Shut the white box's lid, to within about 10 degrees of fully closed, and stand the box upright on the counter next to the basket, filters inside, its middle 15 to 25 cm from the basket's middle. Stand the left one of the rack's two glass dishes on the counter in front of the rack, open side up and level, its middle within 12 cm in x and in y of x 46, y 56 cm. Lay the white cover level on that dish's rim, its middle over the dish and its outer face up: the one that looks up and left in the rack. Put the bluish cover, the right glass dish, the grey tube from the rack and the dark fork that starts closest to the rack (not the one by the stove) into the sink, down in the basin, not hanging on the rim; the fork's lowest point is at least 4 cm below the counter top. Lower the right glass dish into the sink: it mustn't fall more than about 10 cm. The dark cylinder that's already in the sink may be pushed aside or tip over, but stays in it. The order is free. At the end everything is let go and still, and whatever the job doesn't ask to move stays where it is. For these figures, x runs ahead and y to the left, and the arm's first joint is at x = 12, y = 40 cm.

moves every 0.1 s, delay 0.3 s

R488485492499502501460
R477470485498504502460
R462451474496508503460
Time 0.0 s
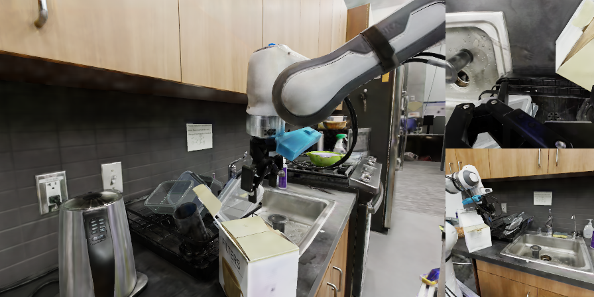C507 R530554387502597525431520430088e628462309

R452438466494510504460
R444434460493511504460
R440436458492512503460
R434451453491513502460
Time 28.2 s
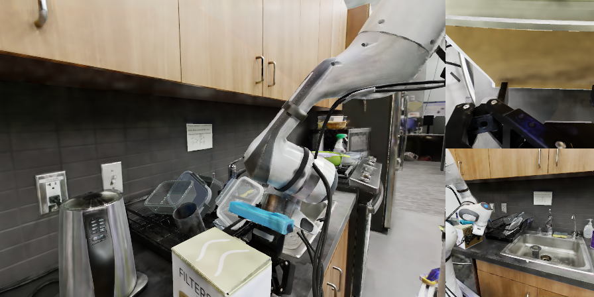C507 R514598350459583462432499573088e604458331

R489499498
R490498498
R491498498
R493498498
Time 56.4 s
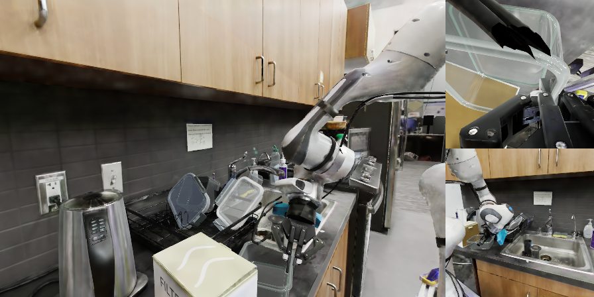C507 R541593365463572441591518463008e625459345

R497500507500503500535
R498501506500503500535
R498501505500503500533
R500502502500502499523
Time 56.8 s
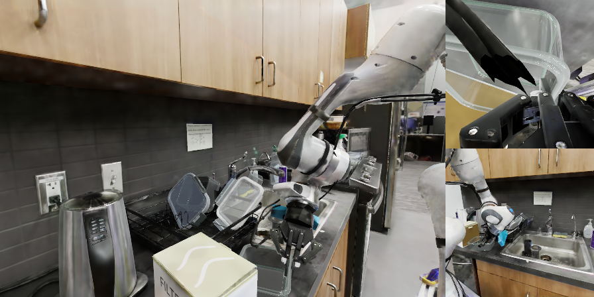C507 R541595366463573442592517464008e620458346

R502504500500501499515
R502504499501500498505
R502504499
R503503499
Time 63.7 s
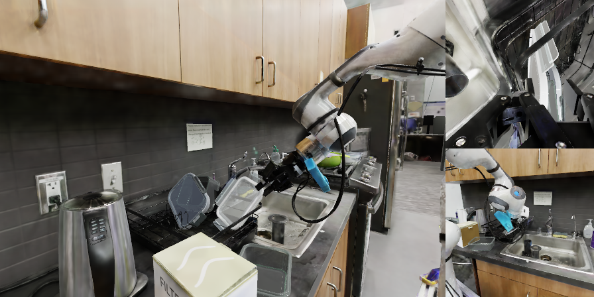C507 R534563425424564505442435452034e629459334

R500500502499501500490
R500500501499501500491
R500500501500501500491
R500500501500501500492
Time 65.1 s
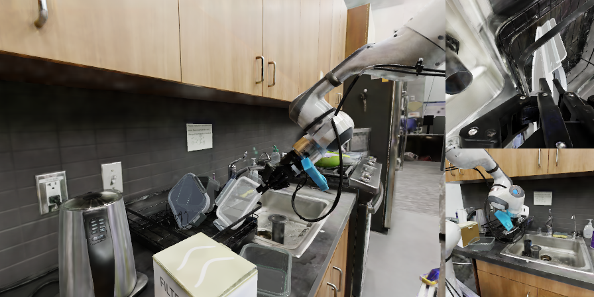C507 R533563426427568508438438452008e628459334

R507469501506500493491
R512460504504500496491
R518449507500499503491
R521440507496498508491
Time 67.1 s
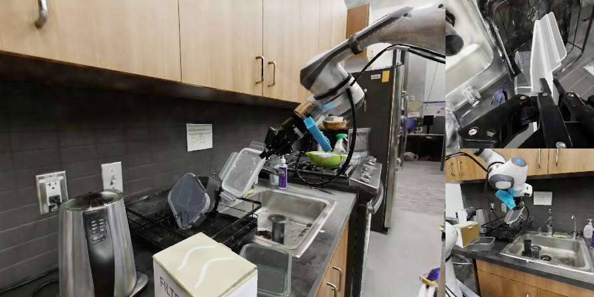C507 R537536431428569509437440451008e635461322

R500502500
hold
hold
hold
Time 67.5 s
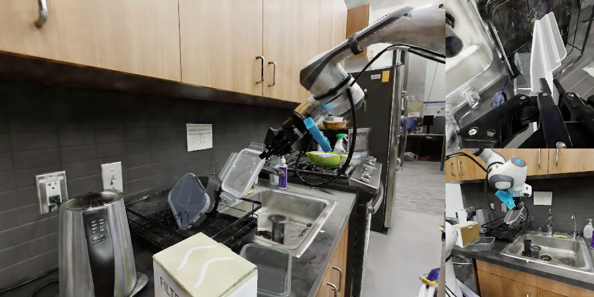C507 R537536430428569508437440451008e635461322

hold
R515501488494494502492
R529503475487488504492
R548505459479481506492
R560503452474476509492
R563506445472474511492
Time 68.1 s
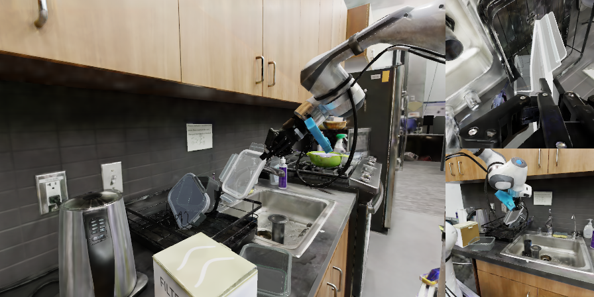C507 R538537428428570504438439452008e635461322

R560512442470472512492
R549527441471473512492
R538540442472474512492
R520553447475477512492
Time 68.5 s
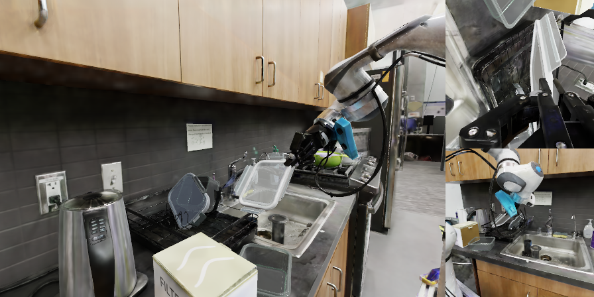C507 R556540411426560469454421459008e639462323

R506562450477479513492
R480563465481485514492
R459560481484492515492
R446556499489497513492
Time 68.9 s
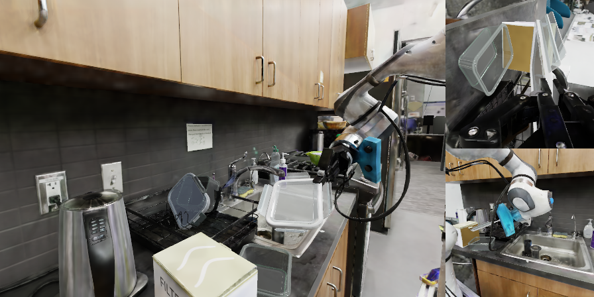C507 R568550390431536438474407474008e633460336

R444555510493500511492
R457552515497500508492
R471549517499500506492
R486541516500500504492
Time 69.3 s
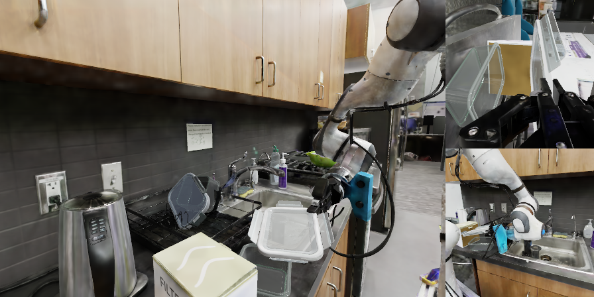C507 R557565381432515428490401489008e609461357

R494533515500501503492
R498519514500501503492
R498509513501502503492
R497502512501502503492
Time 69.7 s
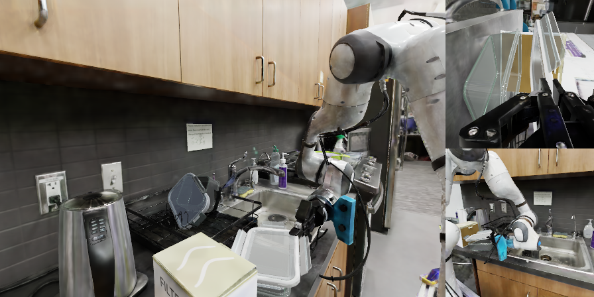C507 R548579381432511427493401491008e589470370

R496499511501502503492
R496498511501501503540
R496498510501501503540
R497500508501501503540
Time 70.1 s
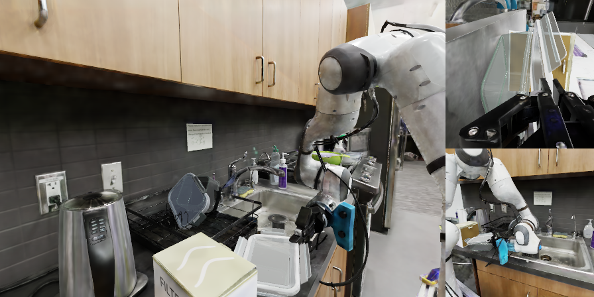C507 R549583382432511427493401491008e585474374

R499502505500501501540
R500503502500500501540
R500503501500500500536
R500502500500500500527
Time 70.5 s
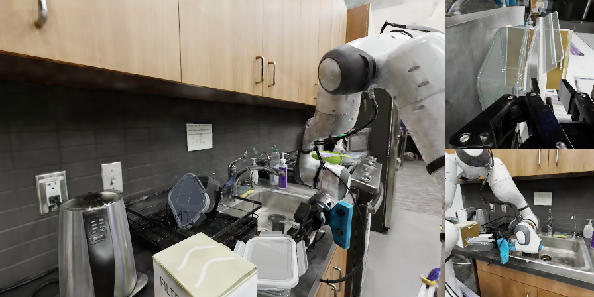C507 R547582384431510428495401490033e585474375

R500500500500500500518
R500499499500500500509
hold
hold
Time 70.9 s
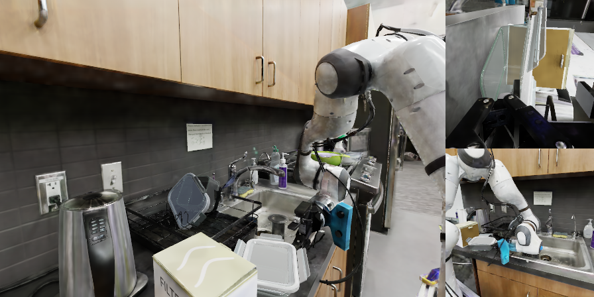C507 R548583385431510428496401491068e584475376

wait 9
R511498510
R521496521
R527488535502501499500
R529481545503501498500
R514465551507502495500
R499451553510504493500
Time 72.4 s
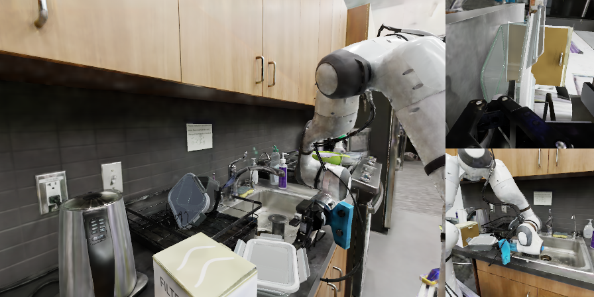C507 R549582387430510429496401490073e585475376

R478443551514505491462
R463442549518508489462
R445453545522510487466
R433462541523513487476
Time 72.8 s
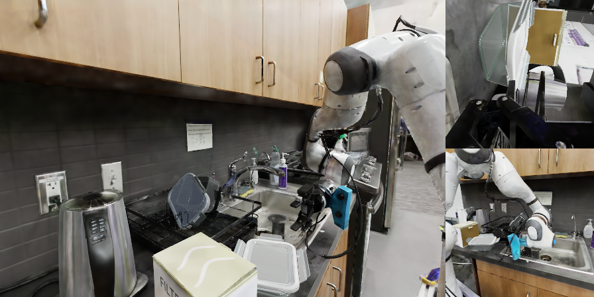C507 R553574403427516434494402483072e592472375

R424477535524514486485
R420490531524515487494
R419507525524515487500
R421520523524515487500
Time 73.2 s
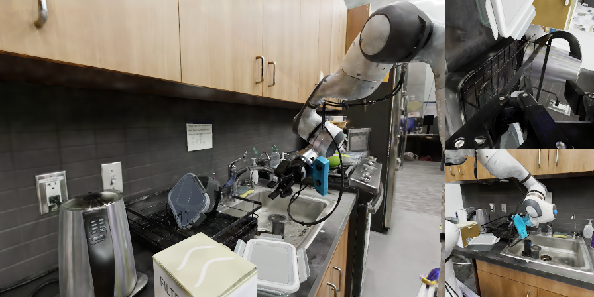C507 R538560419425539447480410462039e602463360

R429530520522514488500
R436535519520513489500
R450534517516511490500
R460533517513509491500
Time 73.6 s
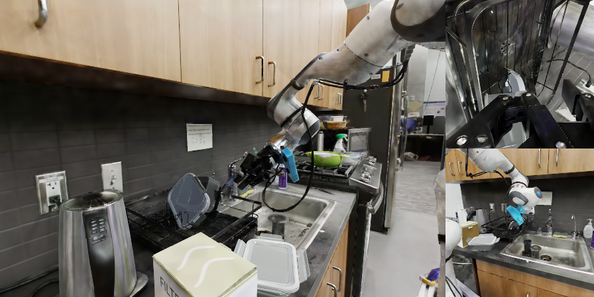C507 R513559428425559472462426444036e605460352

R475525515508506493500
R485517513505504496500
R492512511503503497500
R495508509502502498500
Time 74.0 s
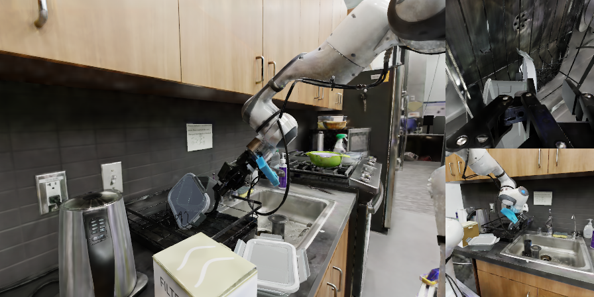C507 R498566430428569490451439438036e598460351

R495507506
R495507505
R495507504
R496507503
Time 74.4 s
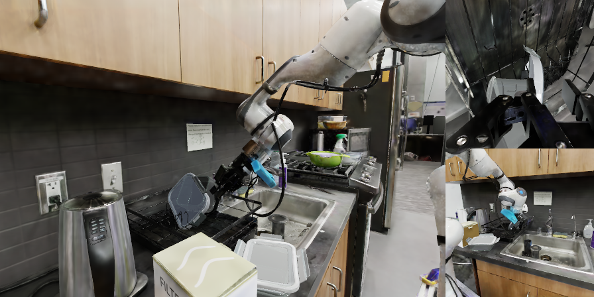C507 R496567432429570493448441438036e595461352

R497504502
R499502501
hold
R502498500
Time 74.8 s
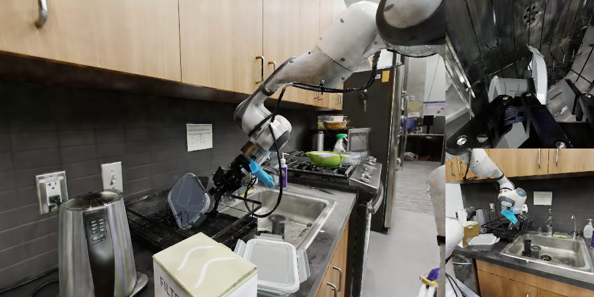C507 R495569433430571494447443437036e593462352

R502498500
R501498499
R500498498
R500498497
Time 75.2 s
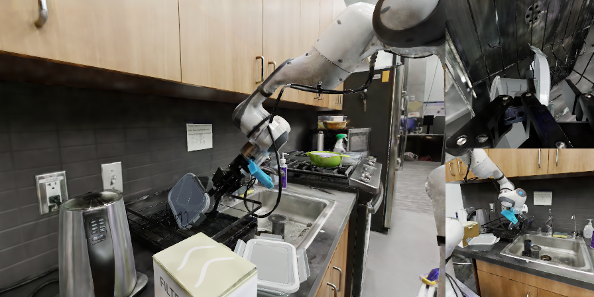C507 R494570434430571495447443437036e592462352

R500498498
R501498498
R501498498
R501498498
R492507497500498501500
R484516496501497502500
R480521495502496502500
R479525497502496501500
R485521500501497500500
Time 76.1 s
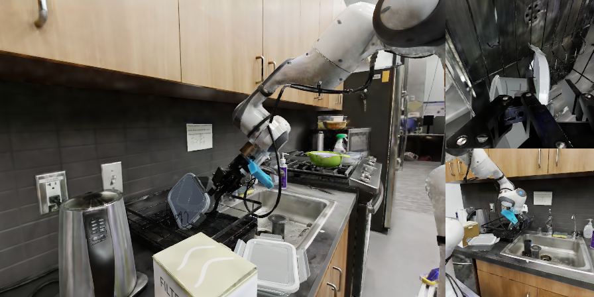C507 R494569434429571495447443437036e592462352

R490515503
R494509504
R495505504
R496504503501498500464
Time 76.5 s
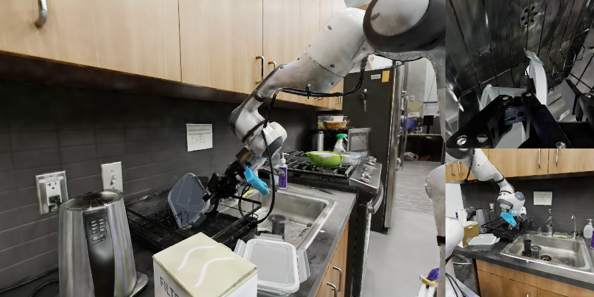C507 R489574431428570494449442436036e588464353

R497505502501498500464
R498505501500499500468
R499503501500499500477
R500501501500499500487
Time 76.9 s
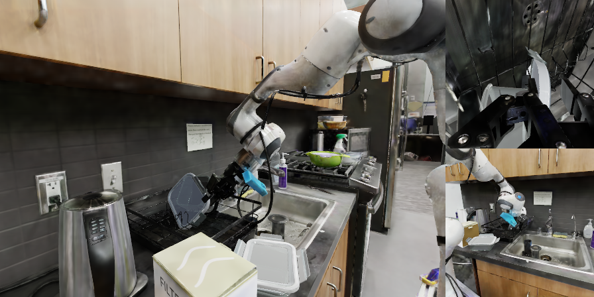C507 R489575432429570494450443435032e587464354

R500500500500500500488
R499500500500500500488
R499500500500500500488
hold
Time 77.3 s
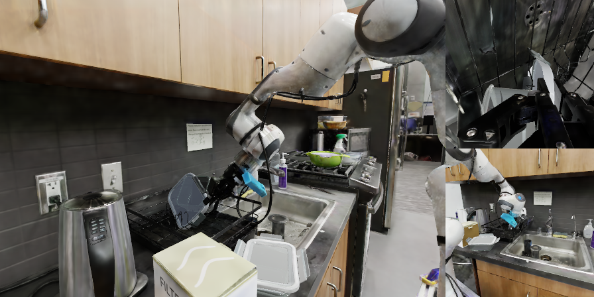C507 R488576432429570494450443434012e586465354

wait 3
R504489496
R509479493
R516465487
R522451481
R529440473
R533433465
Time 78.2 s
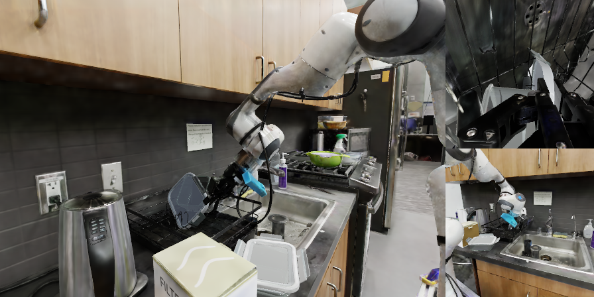C507 R488575432429570493451444434012e587464354

R534432460
R535436459
R533448462
R531460468
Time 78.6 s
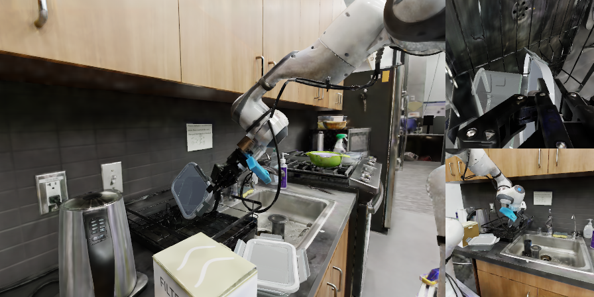C507 R492562430430571493450445433013e597461350

R525477477
R519489484
R515498490
R512502493
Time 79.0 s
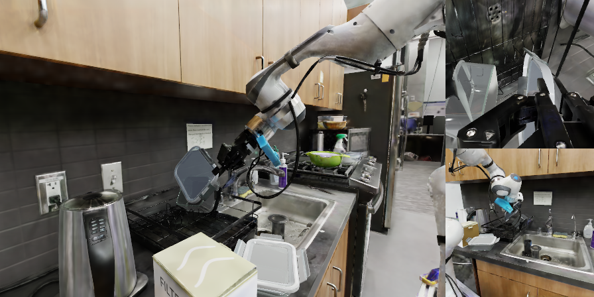C507 R498546422428569492452443433013e613458343

R511502494
R510500495
R509498496
R507497496
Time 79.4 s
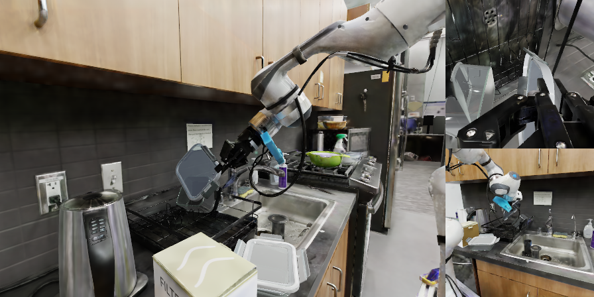C507 R500545420428569492452442434013e618458341

R504497497
R502499498
hold
R499501501
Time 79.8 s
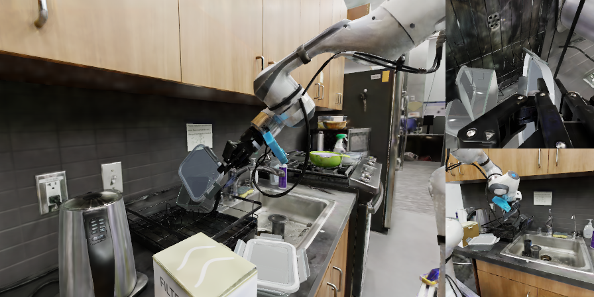C507 R502545419429570493450443434013e620458340

R498502502
R498501502
R498501502
R498501502
